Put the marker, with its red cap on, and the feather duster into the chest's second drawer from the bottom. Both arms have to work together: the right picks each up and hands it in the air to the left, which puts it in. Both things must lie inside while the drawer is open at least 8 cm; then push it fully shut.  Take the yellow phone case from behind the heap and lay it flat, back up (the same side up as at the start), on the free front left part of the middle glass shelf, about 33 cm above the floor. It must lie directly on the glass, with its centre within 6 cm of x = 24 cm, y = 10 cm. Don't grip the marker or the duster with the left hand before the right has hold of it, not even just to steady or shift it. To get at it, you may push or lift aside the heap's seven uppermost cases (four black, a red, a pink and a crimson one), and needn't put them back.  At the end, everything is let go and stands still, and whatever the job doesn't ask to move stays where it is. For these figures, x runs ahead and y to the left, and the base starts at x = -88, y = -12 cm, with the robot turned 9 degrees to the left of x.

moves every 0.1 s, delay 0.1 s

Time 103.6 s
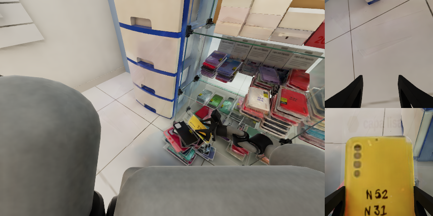C547 R549632339422540549555507583071e615580237 L387602327531563571558546433039e413516245

R475456516487504506500
R477455518489505505500
R484458522491507501500
R489459524492508498500
R496460529495509493500e496491537
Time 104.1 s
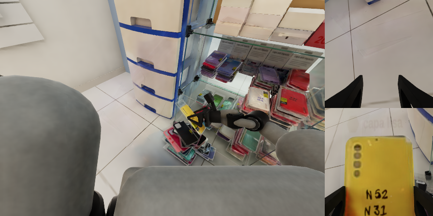C547 R536613344423546544561535571071e615578249 L387602327531563571558546433039e413516245

R500461532497510490500e494489540
R509467535498511487500
R513471537498511486500
R517479535498510486500
R520484535498509486500
